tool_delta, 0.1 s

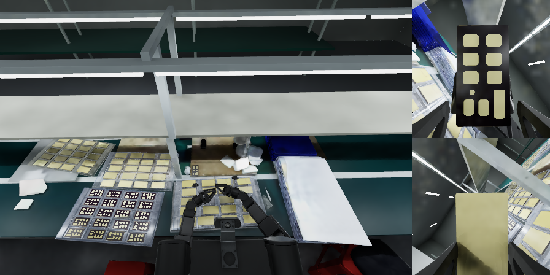R 65 1040 550, -93 -20 29, 0 82 57, 52. L 45 1056 524, 88 -26 40, 1 -83 -56, 71. Camera 1256, 0 73 68, 100 1 0

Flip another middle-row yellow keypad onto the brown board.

R500500499500500500495 L501500500500500500475
